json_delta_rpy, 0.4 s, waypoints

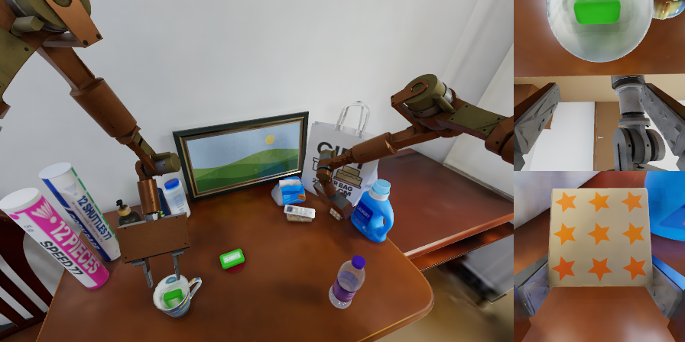R 681 -341 40, 24 -44 -87, -88 -48 0, 52. L 330 237 180, -60 -18 -78, 28 -96 0, 57. Base. Camera 71 2 716, 80 0 -61, 0 -100 0

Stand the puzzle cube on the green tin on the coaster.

{"right": {"position": {"x": -10.0, "y": 11.7, "z": 63.7}, "rotation": {"roll": -0.1, "pitch": 0.3, "yaw": -0.1}, "grip": 0.49}, "left": {"position": {"x": 0.2, "y": 0.0, "z": -0.1}, "rotation": {"roll": -0.1, "pitch": 0.0, "yaw": 0.0}, "grip": 0.67}}
